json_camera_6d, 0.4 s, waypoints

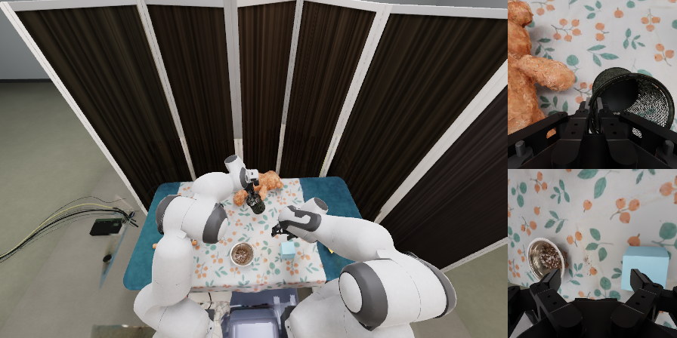R 138 352 1024, -42 64 64, 91 29 31, 85. L 1 162 1201, 35 65 68, 5 71 -71, 5. Camera 1131, 1 -70 -71
{"right": {"position": [0.138, 0.352, 1.024], "rotation": [-0.009, -0.713, 0.701, 0.907, 0.290, 0.306], "gripper": 0.085}, "left": {"position": [0.001, 0.162, 1.201], "rotation": [0.936, -0.281, -0.214, 0.050, 0.707, -0.706], "gripper": 0.005}}

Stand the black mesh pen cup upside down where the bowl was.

{"right": {"position": [0.093, 0.322, 1.013], "rotation": [-0.045, -0.710, 0.703, 0.693, 0.485, 0.534], "gripper": 0.085}, "left": {"position": [-0.026, 0.184, 1.141], "rotation": [0.745, -0.488, -0.455, 0.043, 0.716, -0.697], "gripper": 0.000}}
